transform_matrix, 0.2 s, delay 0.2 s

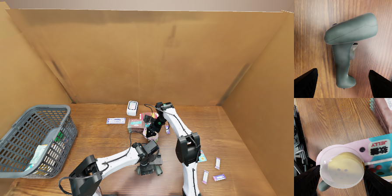R 349 -36 179, -23 52 -82, 82 -35 -45, 66. L 177 -27 89, 3 -20 -98, -99 -15 0, 75. Camera -45 -14 913, 71 0 -71, 1 -100 1
right matrix: 0.525 0.818 -0.233 0.349 0.780 -0.354 0.516 -0.036 0.340 -0.453 -0.824 0.179; gripper: 0.066
left matrix: 0.146 -0.989 0.034 0.177 -0.968 -0.150 -0.199 -0.027 0.202 -0.004 -0.979 0.089; gripper: 0.075

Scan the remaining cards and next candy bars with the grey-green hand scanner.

right gripper: 0.060
left matrix: 0.147 -0.988 0.038 0.176 -0.967 -0.152 -0.202 -0.030 0.206 -0.007 -0.979 0.058; gripper: 0.074
